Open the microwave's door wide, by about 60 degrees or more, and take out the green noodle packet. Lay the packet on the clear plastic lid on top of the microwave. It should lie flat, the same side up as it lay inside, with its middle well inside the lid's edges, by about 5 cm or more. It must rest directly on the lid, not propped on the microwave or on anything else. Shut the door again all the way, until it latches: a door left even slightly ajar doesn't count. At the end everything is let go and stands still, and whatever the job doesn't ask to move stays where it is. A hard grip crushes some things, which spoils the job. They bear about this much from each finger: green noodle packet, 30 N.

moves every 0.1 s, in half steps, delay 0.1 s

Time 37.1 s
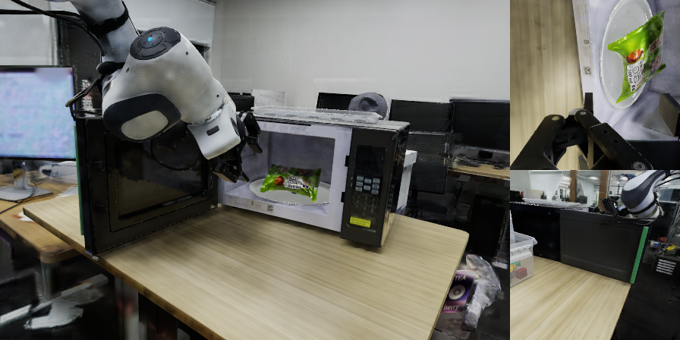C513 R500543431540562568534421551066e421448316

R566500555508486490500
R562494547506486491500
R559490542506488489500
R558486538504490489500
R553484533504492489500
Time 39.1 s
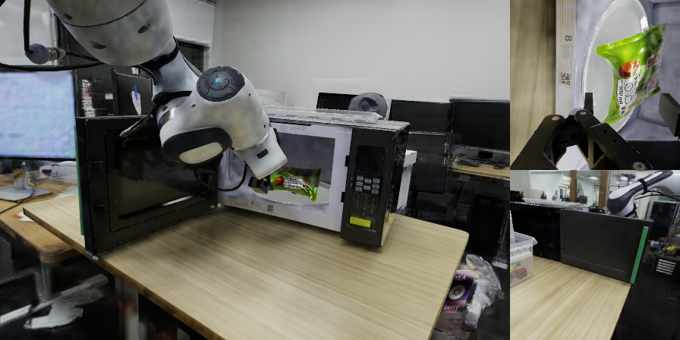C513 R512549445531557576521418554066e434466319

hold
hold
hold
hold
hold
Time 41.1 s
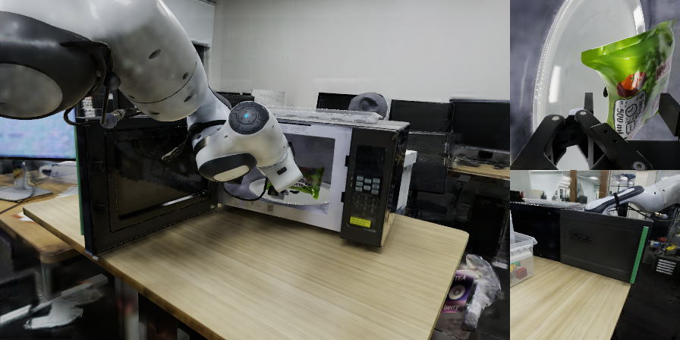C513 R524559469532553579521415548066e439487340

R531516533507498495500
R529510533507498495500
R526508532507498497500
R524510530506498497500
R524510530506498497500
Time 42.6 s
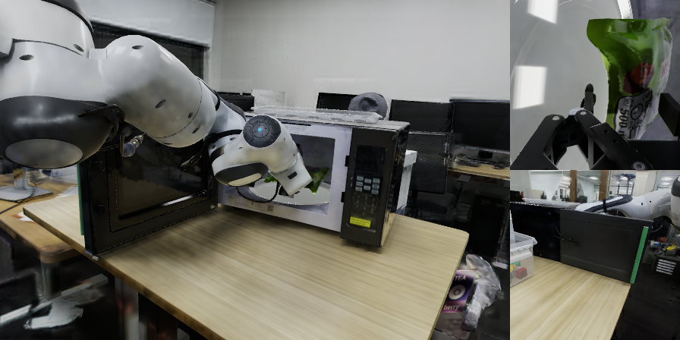C513 R532560481534547582518412543066e438500351

R510510508
R509510504
R507510503
R507510503
R506510501
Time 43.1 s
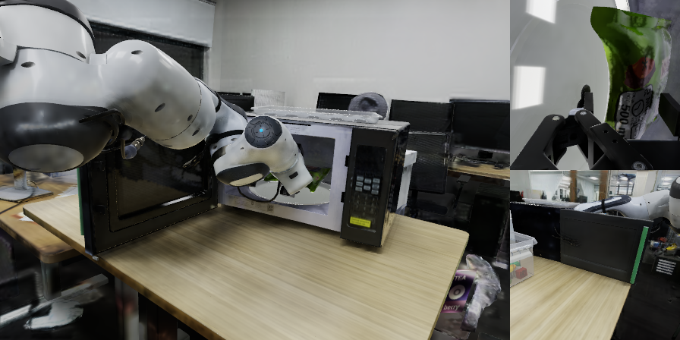C513 R532560482534546582518411543066e437502352

R504510501
R504510501
R504510499
R502510500
R502510500
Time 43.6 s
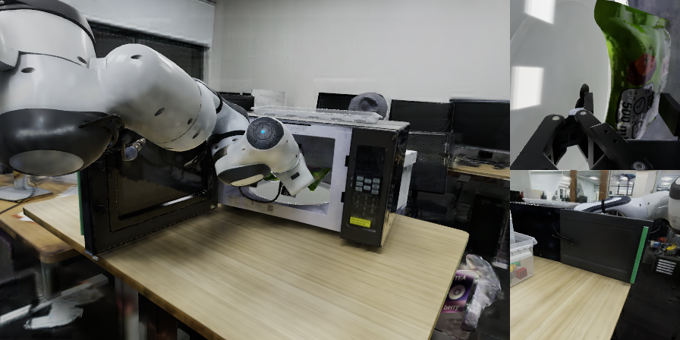C513 R533560483533546582517411542066e437503353

R500510498
R500510498
R500510498
R497502494504500497500
R497496493507500497500
R494488489509500496500
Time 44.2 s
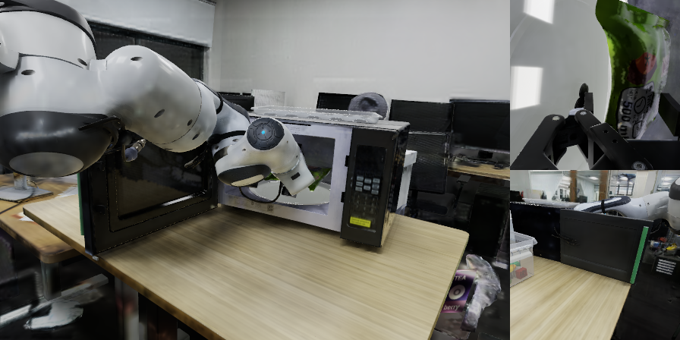C513 R533560483533545583517411542066e437504353

R493482485511502496500
R490476481513502493500
R488470480513502493500
R494472491511500494500
R499474504509500496500
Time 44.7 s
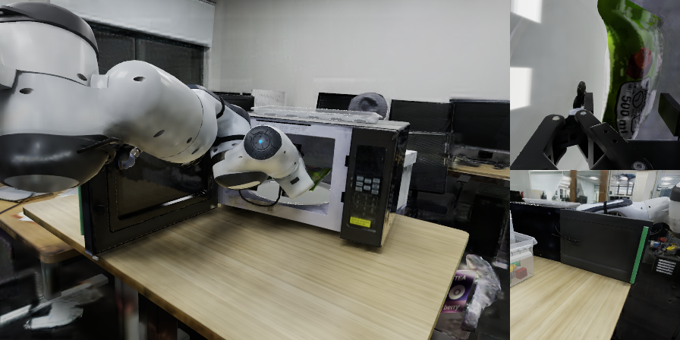C513 R533559482535539585515408536066e438507350

R503476518507500497500
R509476527506500497500
R509478525506500497500
R510478529
R512478528
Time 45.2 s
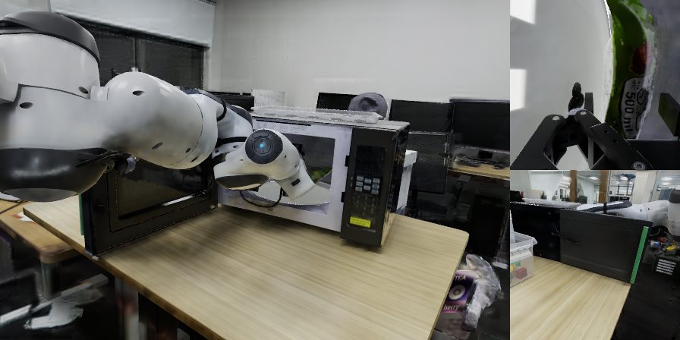C513 R534559483535537586515407534066e437509351

R512480528
R509480525
R506480519
R503480514
R497480507
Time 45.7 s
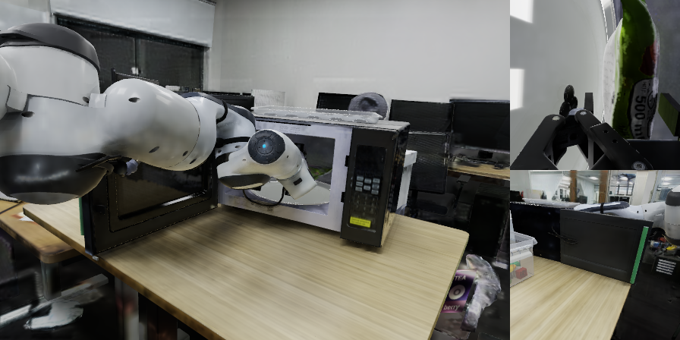C513 R536558486536536586514407533066e435511355

R492480500
R489480496
R489480494
R489480494
R489480494
R489480496
R489480496
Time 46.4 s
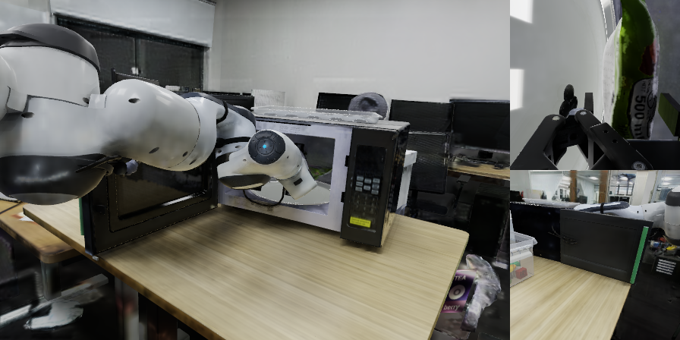C513 R536558486536536586514407533066e436512355

R489480498504498497485
R485480505502498498485
R483484509502496500488e503482495
R484486513
R490486512
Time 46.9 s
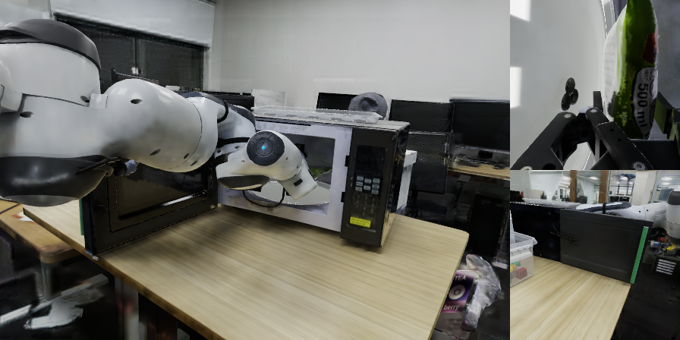C513 R536558484536535587513406532051e437511352

R496486509
R499490506
R501496504
hold
hold
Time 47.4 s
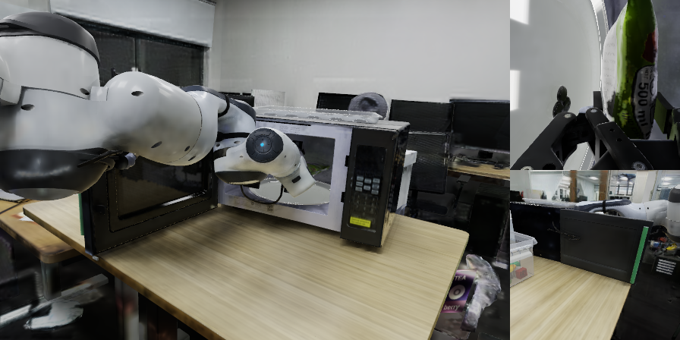C513 R534556485535534587513406532051e437509352

hold
hold
hold
hold
hold
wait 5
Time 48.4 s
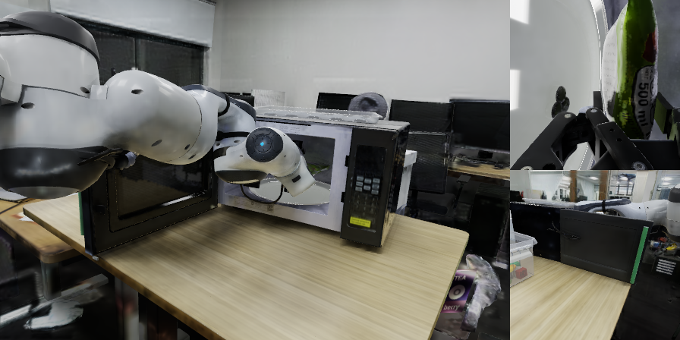C513 R534556485535534587513406532051e437509352

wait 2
R493502485
R486502468
R476502450498500500500
R469502437496500501500
R468500439
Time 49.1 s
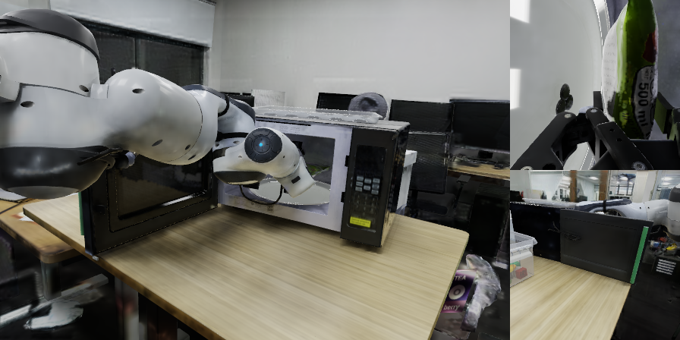C513 R534556484536535587513406532051e438508350

R466496439496500503500
R463494446
R464494452496500503500
R465494458
R468494459496498503500
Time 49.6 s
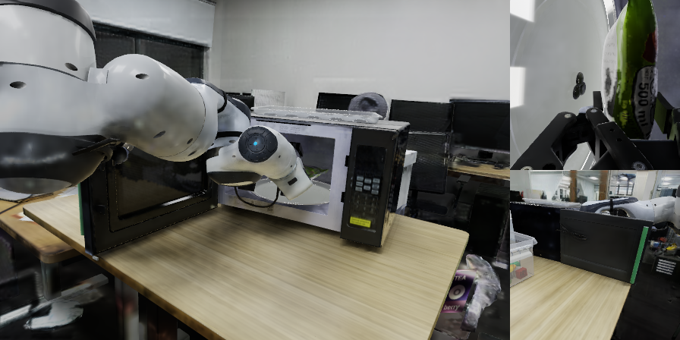C513 R531556477536537586514407534051e441504342

R470494461
R472494463496500503500
R472492463
R476492468
R479492474
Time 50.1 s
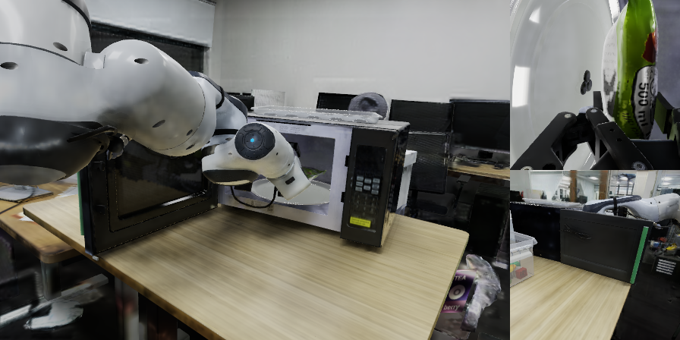C513 R529556473535538586514408536051e442500337

R481494477
R484494479
R481498485
R478500494
R478502504
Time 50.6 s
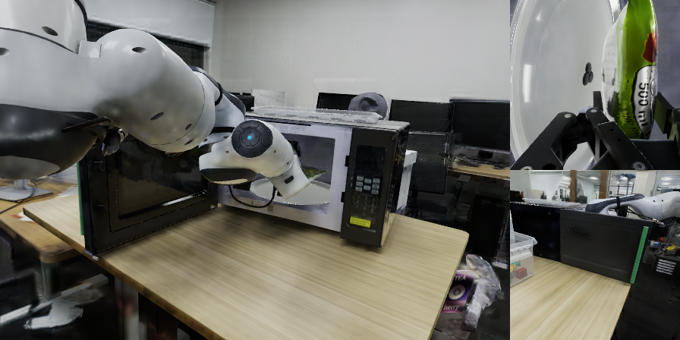C513 R529555469536539585515408536051e442498334

R485500509
R492500510
R499498506
R505496503
R507496503
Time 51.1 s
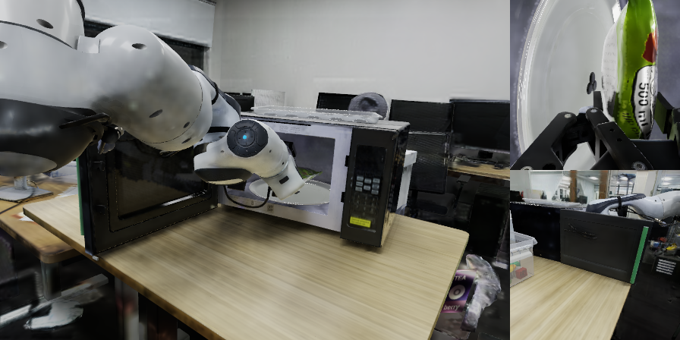C513 R526556469535540585515408536051e442497333

R507496503
R507498503
R507498503
R507500503
R507500503
R505502503
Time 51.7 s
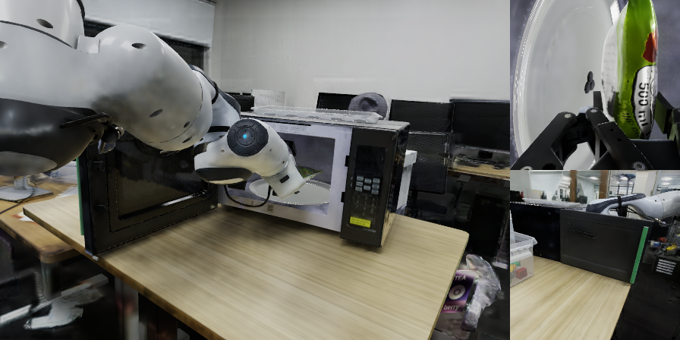C513 R526555469535539585515408536051e442497333

R503502504
R501504504
R499504504
R499504504
R499504504
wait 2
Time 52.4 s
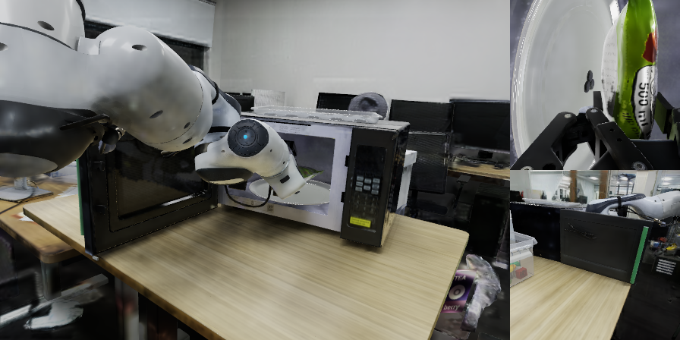C513 R526555470535539585515408536051e442497333

hold
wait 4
R485494474498500500500
R472488448496500501500
R466486439
R454478419
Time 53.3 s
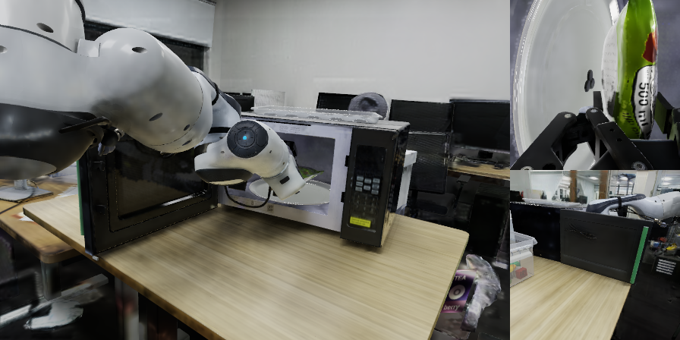C513 R526555468535539585515408535051e442497332

R443472407494498501500
R439472406492498502500
R432472401492496500500
R427474398492498500500
R423474395492498502500
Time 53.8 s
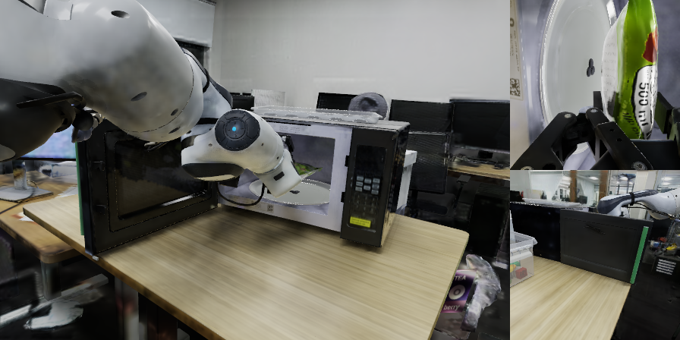C513 R522549456535539585516408535051e442491319

R433486415492498502500
R433484415492498502500
R432482411492500502500
R428478404492500502500
R437486418492500502500
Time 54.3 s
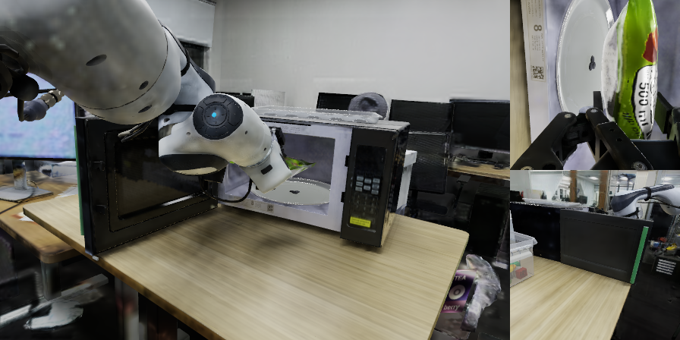C513 R515544444535539585515408536051e439484305

R439482414492500502500
R436478412492500502500
R433472407492500502500
R440482422492500502500
R435466415491500504500
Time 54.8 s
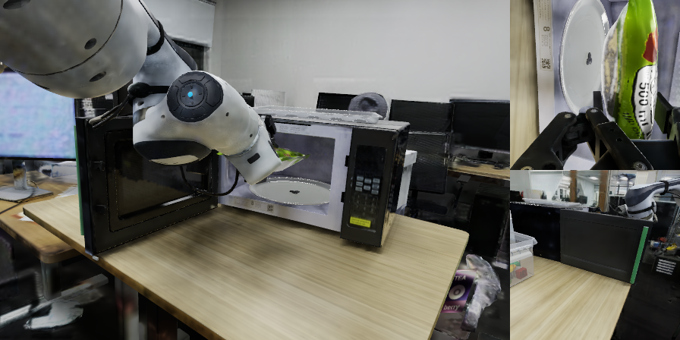C513 R509536432535538586514408536051e434477292

R428448410491500504500
R426416414491500506500
R429398418491500506500
R442394440489500506500
R452396462487500507500
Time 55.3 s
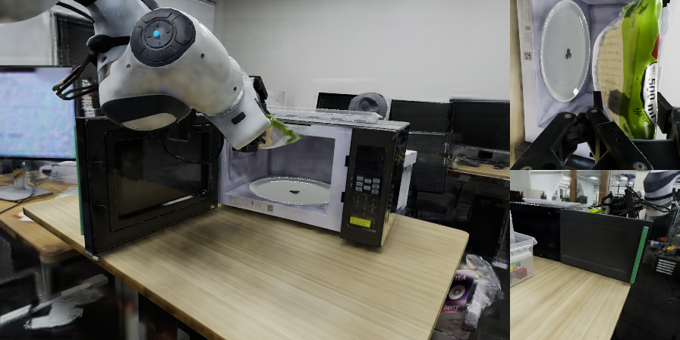C513 R503516421536535587512406533051e423466281

R471410499487502509500
R488422525485502509500
R509452547485504509500
R525474558485504509500
R534492563485504509500
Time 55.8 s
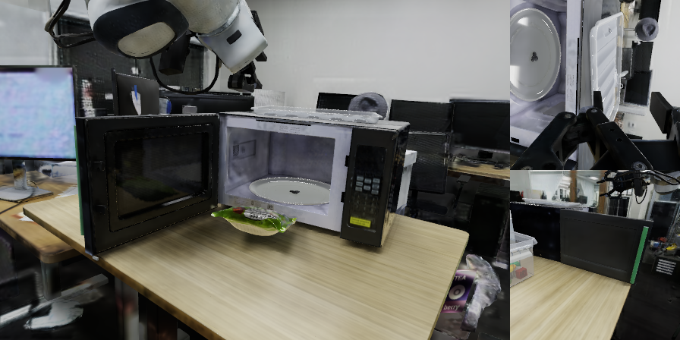C513 R501491424534535587512406533051e413452283

R530510549487504509500
R532522541487504507500
R533530532489506506500
R532534527489504506500
R527534523489504508500
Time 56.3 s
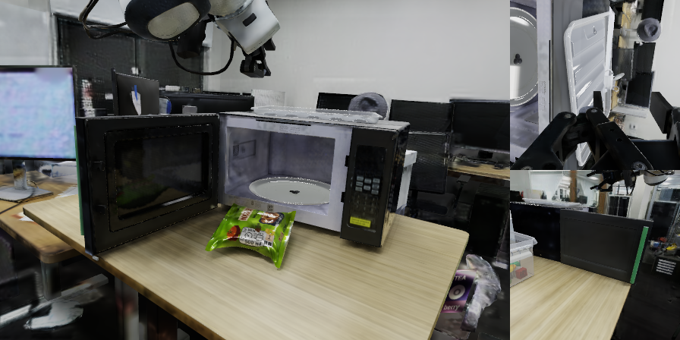C513 R505486435534537587512407535051e415448294

R524534518489504508500
R521532512489506508500
R518532509489506506500
R516534507491504506500
R515534505491504506500
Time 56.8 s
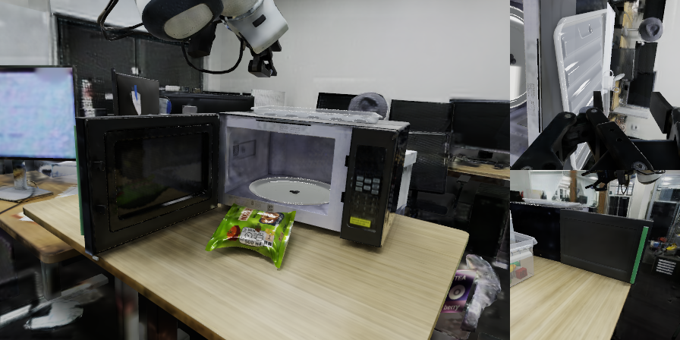C513 R508486440534538586513407535051e417447300

R515534505491504506500
R512534500491504506500
R509534496491504506500
R506534491491504506500
R504536489491504508500
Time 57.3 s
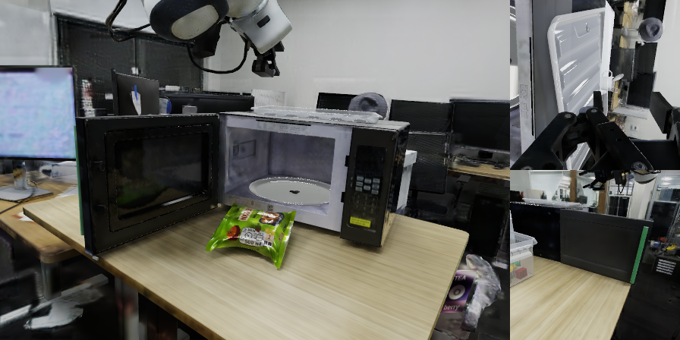C513 R510485442534538586512407536051e418448303

R504536487491504508500
R504536487491504508500
R502530489491504506500
R501520494494504503500
R498510498
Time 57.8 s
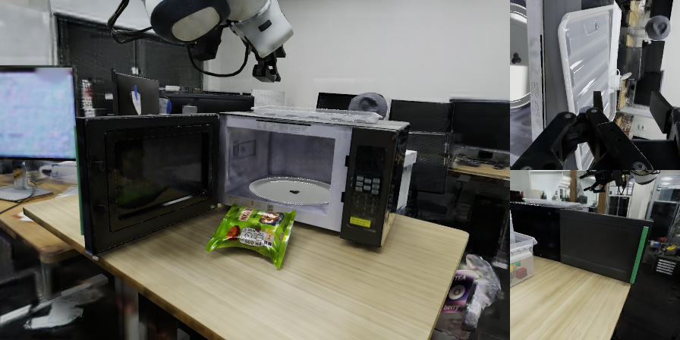C513 R511489441534541585516409538051e417447304

R496506501
R498504498
R498504498
R498504498
R498504498
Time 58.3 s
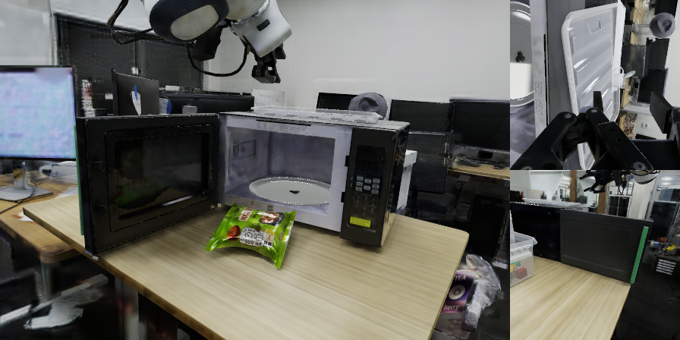C513 R511489441535542584516409539051e416445305

hold
hold
hold
hold
hold
R487508474496500501515
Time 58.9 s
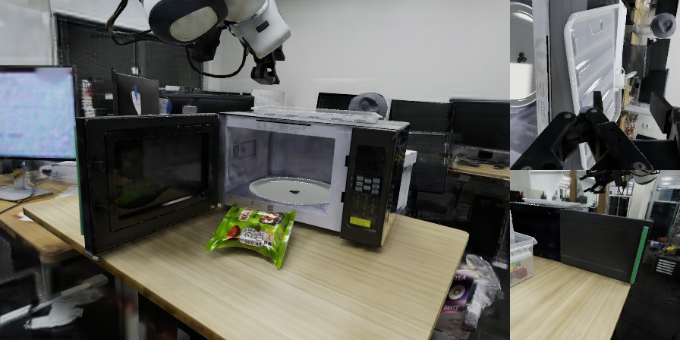C513 R510490441534543584517410539051e416445304

R474520448491500504515
R462526428487498505512
R454536417481498506500
R447548416477498507500
R446554419473498507500
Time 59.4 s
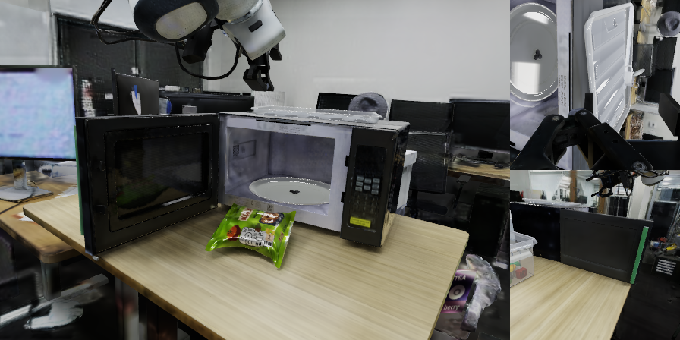C513 R507493432534546582519411542066e412443299

R445564425471498510500
R450572428469498510500
R452576432469500510500
R457582435469500510500
R460584440469500510500
